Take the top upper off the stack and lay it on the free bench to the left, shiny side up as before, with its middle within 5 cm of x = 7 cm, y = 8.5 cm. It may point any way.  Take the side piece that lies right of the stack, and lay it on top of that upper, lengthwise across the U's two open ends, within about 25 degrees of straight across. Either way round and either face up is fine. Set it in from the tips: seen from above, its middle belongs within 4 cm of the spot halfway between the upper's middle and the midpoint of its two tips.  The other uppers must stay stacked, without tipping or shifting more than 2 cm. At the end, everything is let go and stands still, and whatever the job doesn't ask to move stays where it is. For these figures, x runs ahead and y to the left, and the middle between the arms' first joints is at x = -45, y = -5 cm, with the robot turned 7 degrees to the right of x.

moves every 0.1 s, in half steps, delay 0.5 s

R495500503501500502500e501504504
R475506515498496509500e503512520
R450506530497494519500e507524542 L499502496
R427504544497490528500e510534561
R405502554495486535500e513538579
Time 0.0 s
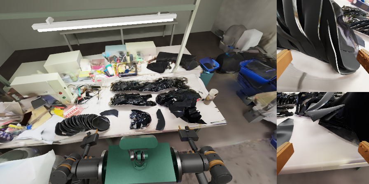C550 R600776373497539592600504502072e607765232 L388781367495535594593467517072e407767224

R387496559491484537500e513542598
R371490559489480538500e514540614
R358484558485476539500e515534628
R354484549481472536500e517524642
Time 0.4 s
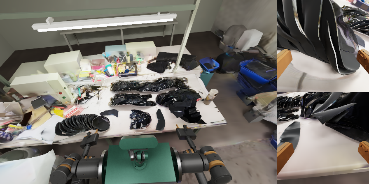C550 R592776378490539592599516504072e608769239 L388781367495535594593467517072e407767224

R359482539477472529500e518510648
R365482529473472522500e517498659
R375484521471472514500e518482661
R395490511467474507500e517466659
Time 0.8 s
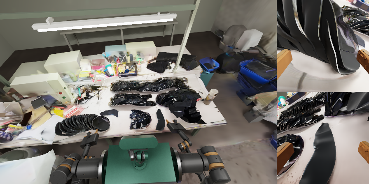C550 R566775389466539585587547514072e611777261 L388781367495535594593467517072e407767224

R419492507465478499500e516450655
R443496505464484491500e516438647
R469498506467490484500e516428632
R490498509470494481500e515420618
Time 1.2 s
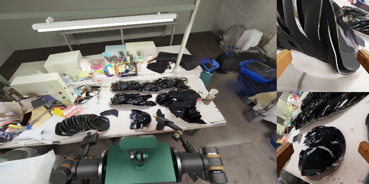C550 R535771396439544566570569518072e614778293 L388781367495535594593467517072e407767224

R505496511472498480500e514418602
R518496514474504478500e513416588
R527492516478506479500e511422572
R531490515483506482500e510430555
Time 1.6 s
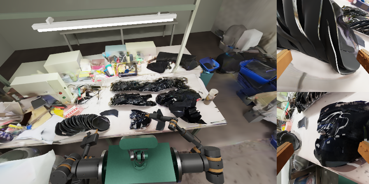C550 R518769395431560541568573508072e617768324 L388781367495535594593467517072e407767224

R530490513487508483500e509442543
R524492512491508488500e506456530
R515496509494504493500e504474515
R510502506e502490506
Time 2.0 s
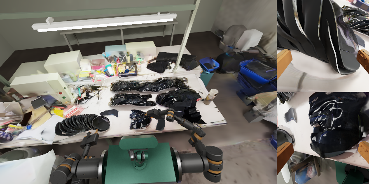C550 R519768396441577524578562493072e620751345 L388781367495535594593467517072e407767224

R505502505
R505502503
R505504503
R505504503
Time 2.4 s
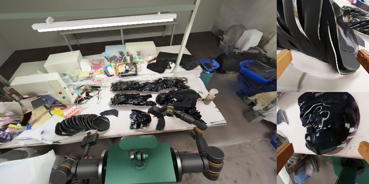C550 R523766398449584519583554484072e622741353 L388781367495535594593467517072e407767224

R503504503
R503502503
hold
hold
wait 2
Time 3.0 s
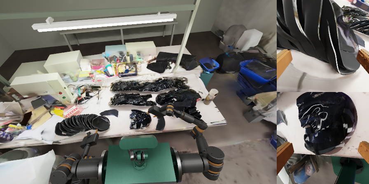C550 R524766398451585519583552483072e622739354 L388781367495535594593467517072e407767224

R496518507499496498500e494504500
R487558522499486496500e482510501
R483586531498482494500e475512498
R492574523498488494500e479510499
R496532509e492504500
R498506501
hold
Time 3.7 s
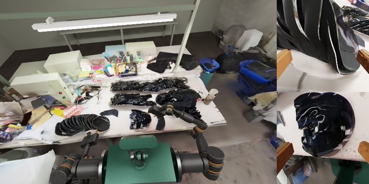C550 R524770400451586517585551485072e621739354 L388781367495535594593467517072e407767224

hold
hold
R496508501e498502499
R488522503e491508498
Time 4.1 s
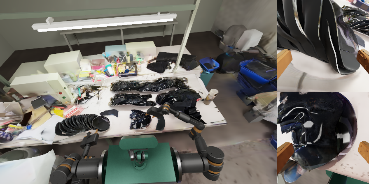C550 R522781404453587513587548492072e618741354 L388781367495535594593467517072e407767224

R488524503e489508497
R494512502e493504498
hold
hold
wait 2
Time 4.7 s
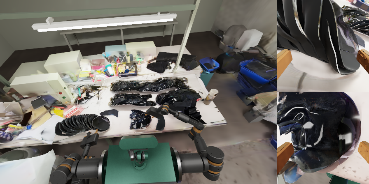C550 R520784404453587513587549491072e617742354 L388781367495535594593467517072e407767224

R492508500
R484518500499500502500
R487514499
R492512500
R490516501e481520491
R490516501e480522489
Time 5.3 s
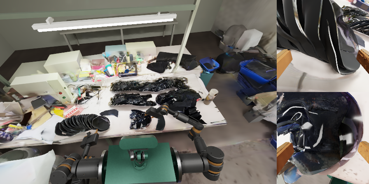C550 R519785405453587513587549491072e616742354 L388781367495535594593467517072e407767224

R489514499500500500495
R496508501500500500495
R498502501500500500491
R500502500500500500491
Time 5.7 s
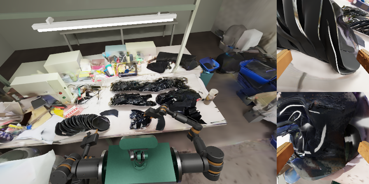C550 R517788405452587513587549491072e614744353 L388781367495535594593467517072e407767224

R500500500500500500491
R500500500500500500491
R500500500500500500491
R500500500500500500491
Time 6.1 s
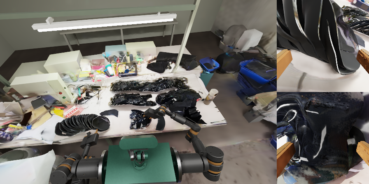C550 R516791405452587513587549491068e611746352 L388781367495535594593467517072e407767224

R500500500500500500491
R500500500500500500495
R500500500500500500495
R500494500500500500495
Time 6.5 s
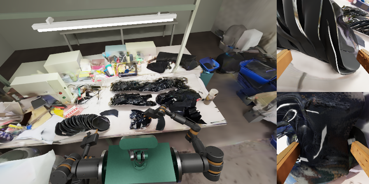C550 R515791405452587513587549491055e611746352 L388781367495535594593467517072e407767224

R500488500500500500505
R500480500
R500474500
R498472501e490502501
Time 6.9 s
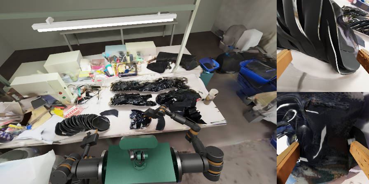C550 R515791405452587513587549491054e611746352 L388781367495535594593467517072e407767224

R498484501e489508497
R496482499
R500476500
R501472502
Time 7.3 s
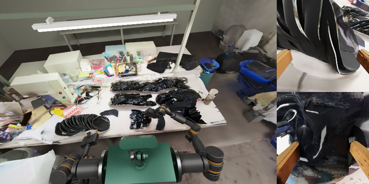C550 R516788405452587513587549491054e611746352 L388781367495535594593467517072e407767224

R501472502
R500476500e487504499
R498486501e486508495
R496496499
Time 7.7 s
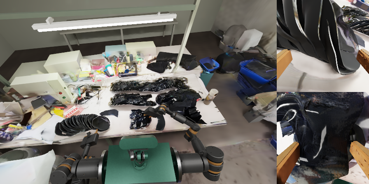C550 R516784405452587513587549491054e610745353 L388781367495535594593467517072e407767224

hold
hold
hold
R491498504e490500501
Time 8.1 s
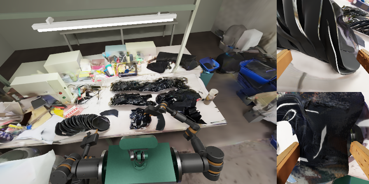C550 R516778405452587513587549491054e609744354 L388781367495535594593467517072e407767224

R467496517502504501500e462502504
R435494529502508501500e427502505
R404494529501510502500e395498503
R381494521501510502500e373492496
R371498505499508498500e360488485
R368502487499508496500e357480474
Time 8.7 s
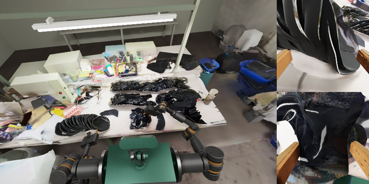C550 R514778406452587514587549491054e605745354 L388781367495535594593467517072e407767224

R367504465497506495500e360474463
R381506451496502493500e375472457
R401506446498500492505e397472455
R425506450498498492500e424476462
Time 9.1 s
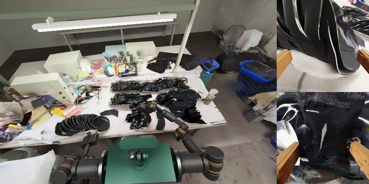C550 R497777412453586518586550486054e586744354 L388781367495535594593467517072e407767224

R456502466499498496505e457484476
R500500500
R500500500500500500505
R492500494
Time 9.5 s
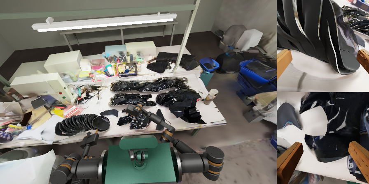C550 R467779405459589519587545481049e556739346 L388781367495535594593467517072e407767224

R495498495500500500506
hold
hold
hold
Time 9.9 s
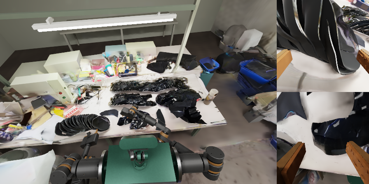C550 R460779401461590518588542481044e547736342 L388781367495535594593467517072e407767224

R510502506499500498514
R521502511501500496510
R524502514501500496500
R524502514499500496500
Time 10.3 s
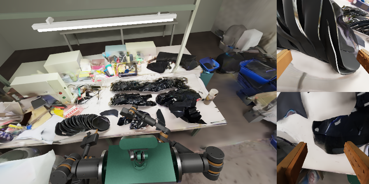C550 R459778400460590518588543481040e547736341 L388781367495535594593467517072e407767224

R520500511499500496500
R517500510501500496510
R520500511501500496510
R520500511
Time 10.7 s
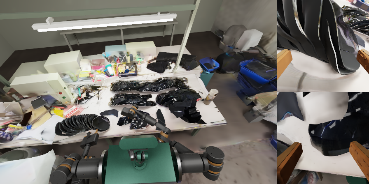C550 R462779401462591518589541481051e548736342 L388781367495535594593467517072e407767224

R517500510501502496500
R515500509e496498499
R513500509
R510500506499500498500
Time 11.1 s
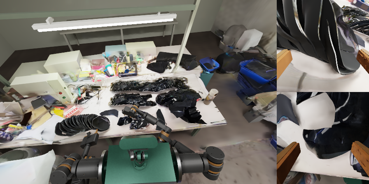C550 R466779404465592518590538481059e549736344 L388781367495535594593467517072e407767224

R509500504499500496511
R510500506499500498511
R510500506
R509500504
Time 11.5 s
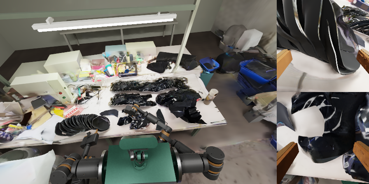C550 R470779406468593519591536480061e550736344 L388781367495535594593467517072e407767224

R507500504499500498500
R507502504
R505500505
R505500503499500498500e492500494
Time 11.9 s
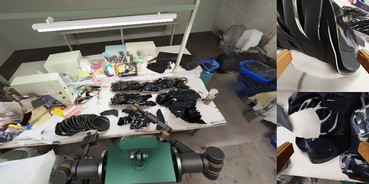C550 R472780407469593518592534480072e550735345 L388781367495535594593467517072e407767224

R507500502e492502494
R504500501
R505500503
R505500505501500498500
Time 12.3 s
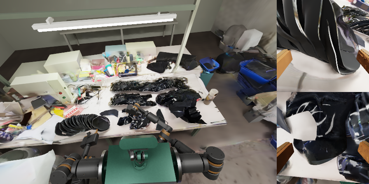C550 R474780408470594518592533480072e551735345 L388781367495535594593467517072e407767224

R505500505
R505500503
R507500502
R507500502
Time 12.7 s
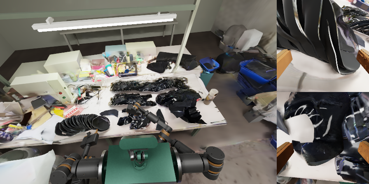C550 R475780409471594518592532480072e550735345 L388781367495535594593467517072e407767224

R503500503
hold
hold
hold
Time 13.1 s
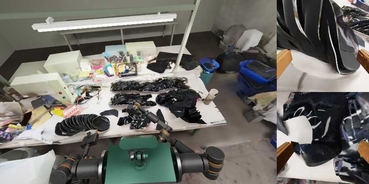C550 R476780409472594518593532480072e550735345 L388781367495535594593467517072e407767224

hold
R498506501499500496495
R496512501498500494495
R496510501
R497510503499500496500
R497510503
R497508503501500496500
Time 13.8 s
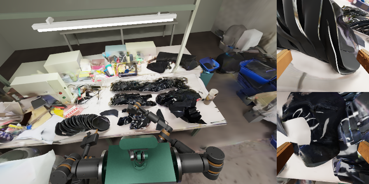C550 R477780410473594518593531480071e551735345 L388781367495535594593467517072e407767224

R498506501
R498504501499500498495
R496506501499500498495
R496506501
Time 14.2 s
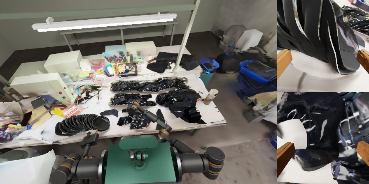C550 R477783410476595517594528479068e549733346 L388781367495535594593467517072e407767224

R498506501499500498500
R499506502
R499504502499500496500
R498504501
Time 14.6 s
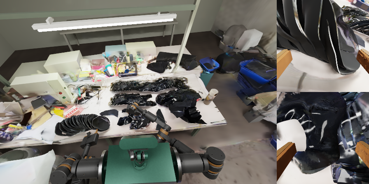C550 R476784411478596518594526479065e547731345 L388781367495535594593467517072e407767224

R496504501
R499506502499500498500
R499506502
R498504501501500498500
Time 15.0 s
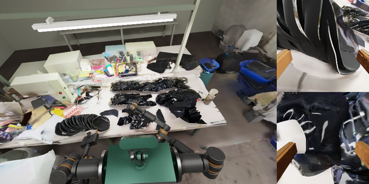C550 R475785411479596517595525479065e546730345 L388781367495535594593467517072e407767224

R498502501
hold
hold
hold
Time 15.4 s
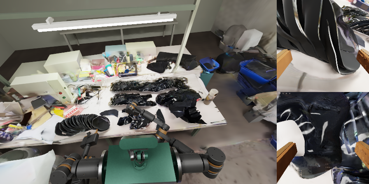C550 R475787411481597517595523479064e544727345 L388781367495535594593467517072e407767224

hold
R497508503498498501495
R495514503498498501495
R498508501
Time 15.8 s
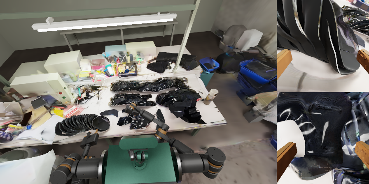C550 R475787411481597517595522479064e543726345 L388781367495535594593467517072e407767224

R498508501
R496512501
R496510501
R498510501
R499510502
R498508501
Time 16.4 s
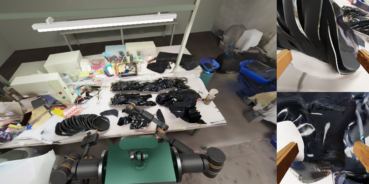C550 R474789412481597517595522480061e541724344 L388781367495535594593467517072e407767224

R498504499500498500495
R498502501501498502495
R504504501500498500491
R503502497498500501491
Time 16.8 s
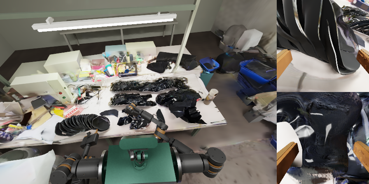C550 R473791412481597517596522480061e540722344 L388781367495535594593467517072e407767224

R506502500500500500491
R502500499500500500491e496494499
R500500500500500500491e494488500
R500500500500500500491e494488500
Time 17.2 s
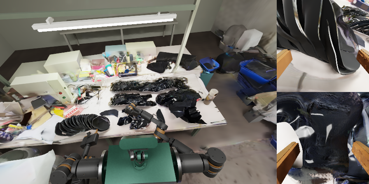C550 R473791412482597517596522480056e539722344 L388781367495535594593467517072e407767224

R500502500500500500493e491488498
R500502500500500500495e491488498
Re494488500
Re494488500
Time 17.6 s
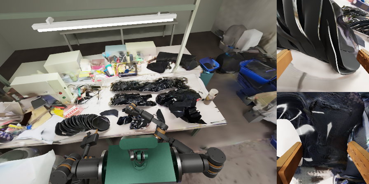C550 R473791412481597517596522481047e540723344 L388781367495535594593467517072e407767224

R500494500500500500506e501498502
R499488498e503498503
R493482498
R487478499
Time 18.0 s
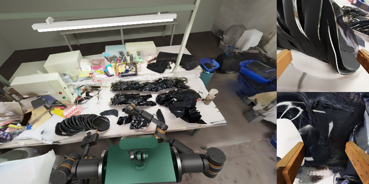C550 R473791412481597517596522481043e540723344 L388781367495535594593467517072e407767224

R492486500
R498494501
hold
hold
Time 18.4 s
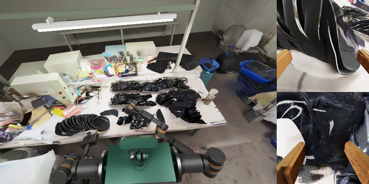C550 R473790412480597516596523481041e540723344 L388781367495535594593467517072e407767224

hold
hold
R503500497501500502514
R507500496503500503505
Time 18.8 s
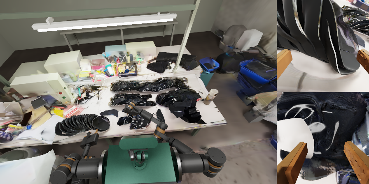C550 R472788412481597516596522481040e540721344 L388781367495535594593467517072e407767224

R508500498505498505504
R508500498505498505500
R507500496505498505508
R507500496505498505506
R505502497
R502504499
